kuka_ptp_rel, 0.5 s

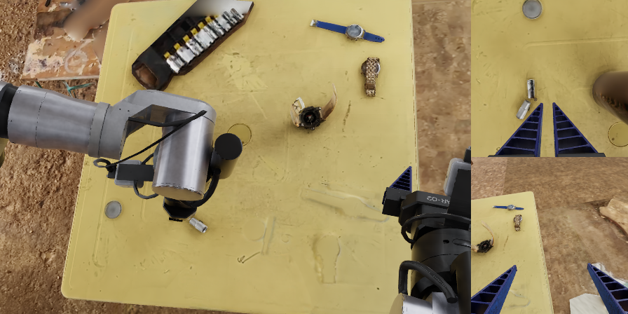R joints 2 -8 2 -120 -14 56 -95, 440 -203 166, 80 16 -57, 18 -98 -2, 103. L joints -64 41 -84 -93 64 84 -92, 283 201 61, -12 35 -93, 95 31 -1, 16. Camera 209 -135 857, 20 32 -93, 40 -89 -22

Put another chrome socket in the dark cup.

L: PTP_REL {A1 0.51, A2 -3.63, A3 -4.44, A4 0.74, A5 -1.78, A6 -1.52, A7 -5.05}
L: GRIP(14.9)
